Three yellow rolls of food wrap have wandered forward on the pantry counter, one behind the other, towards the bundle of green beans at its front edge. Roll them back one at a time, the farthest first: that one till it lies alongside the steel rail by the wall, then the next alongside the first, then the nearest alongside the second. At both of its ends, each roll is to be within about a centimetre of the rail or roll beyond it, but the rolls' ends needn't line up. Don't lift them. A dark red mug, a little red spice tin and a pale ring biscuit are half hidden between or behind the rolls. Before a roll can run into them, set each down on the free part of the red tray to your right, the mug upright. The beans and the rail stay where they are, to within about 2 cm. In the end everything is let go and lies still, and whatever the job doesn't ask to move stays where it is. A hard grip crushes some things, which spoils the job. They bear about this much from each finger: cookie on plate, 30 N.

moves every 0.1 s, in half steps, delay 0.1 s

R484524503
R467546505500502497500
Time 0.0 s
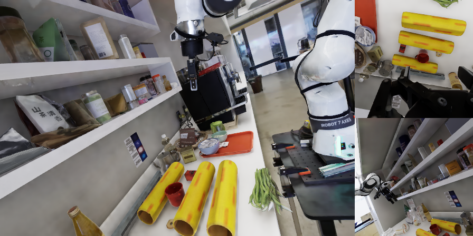C512 R510519410475595516476510403089e646460396

R437586509499504496500
R412618515500506494500
R396642520500508494500
R388654523501510492500
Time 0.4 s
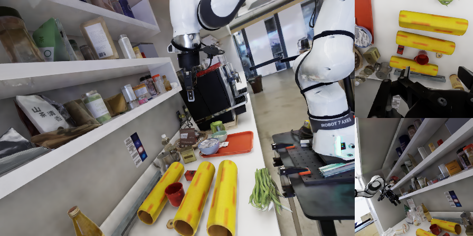C512 R501532411478596515475510404089e635458398

R384656521499510493460
R379652519499508493460
R375646517499508493460
R371642516498508494462
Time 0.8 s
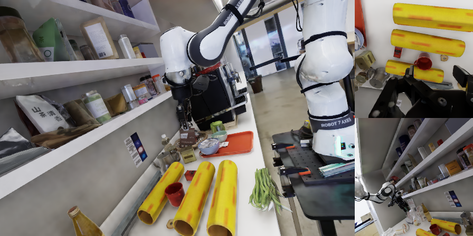C512 R488556415483597516472511405065e613457404

R368644515498508494472
R367646514498508494482
R368646515498508494491
R368644515496510495500
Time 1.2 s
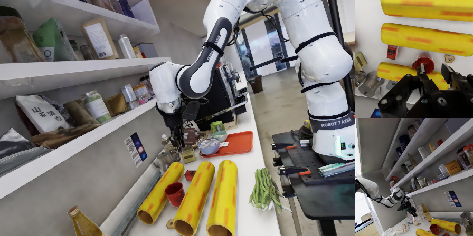C512 R472577417488598517469512406037e588463413

R370636517497508497500
R374630519499506498500
R380620516
R384610515
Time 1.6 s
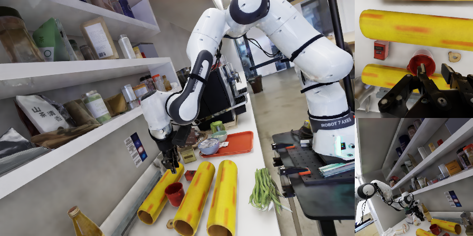C512 R458597419492599515467511406036e568475420

R401586514
R417566511
R440538510
R460516508
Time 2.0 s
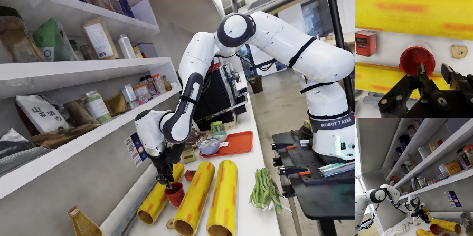C512 R447609420492599514466510406036e557487422

R474500507
R482492507
R488492508
R491494508
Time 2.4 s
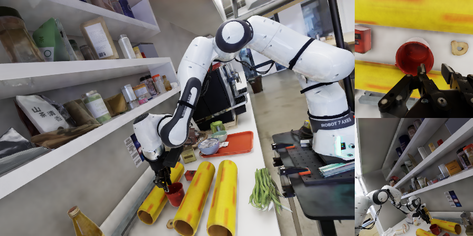C512 R445610420491599514466510406036e555489421

R495496507
R498498504
hold
hold
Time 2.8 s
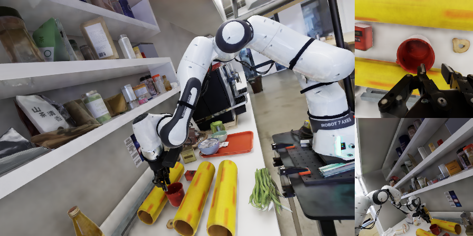C512 R444609421490598516466512407036e555490421

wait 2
R500520500499502496500
R500540500
R499558498498502494500
R499568498496502493500
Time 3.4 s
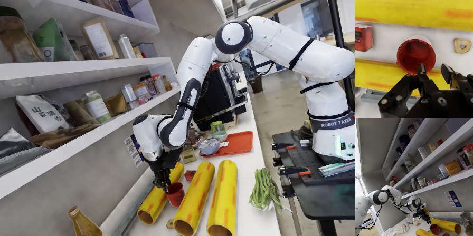C512 R445613421492598516465512407036e553491421

R497564497498500494500
R496556495
R496544495
R496534495
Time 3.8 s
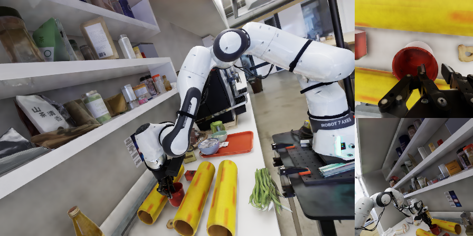C512 R446622421495599515466513407036e551496421

R495520497
R492510497
R490504498
R490502498
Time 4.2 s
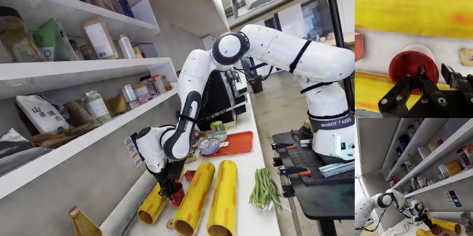C512 R446624421496599515466513407036e549498421

R493502498
R495504497
R496504498
R496504498
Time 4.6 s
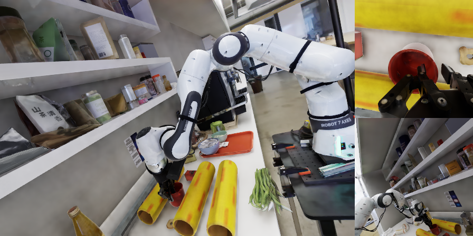C512 R445624420495599515466512407036e549498421

R499502498
hold
hold
hold
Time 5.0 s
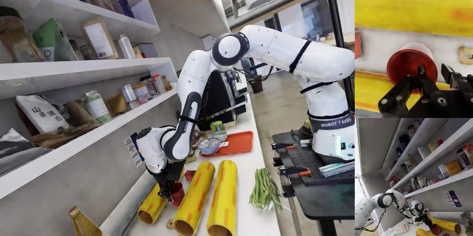C512 R445625420494599515466512407036e549498421

R500498500500502500464
R501498502500502500464
R501498502500500500468
R501498502500500500478
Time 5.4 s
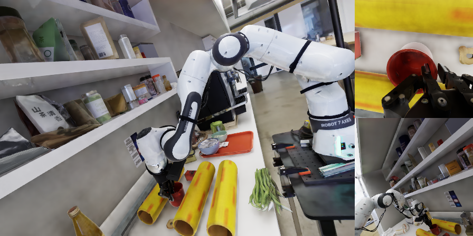C512 R445625420494599515465512407013e549498421

R500498500500500500488
R503500500500500500494
R504500499499500498494
R504500499499500498494
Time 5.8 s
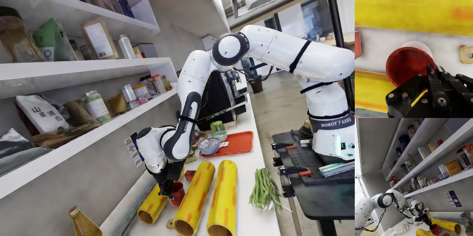C512 R444624420494599515465512407007e549498421

hold
hold
hold
hold
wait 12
